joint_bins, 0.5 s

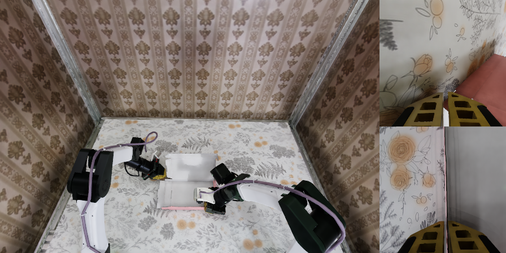R joints 36 99 50 -25 -26 -51, 225 -54 25, -6 49 -87, 100 1 -6, 1. L joints -6 122 75 -38 47 -10, 371 142 19, -3 -74 -67, 4 -67 74, 0. Camera -81 7 856, 67 2 -74, 3 -100 0

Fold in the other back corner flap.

128 128 128 126 127 130 0 126 107 95 146 128 124 0
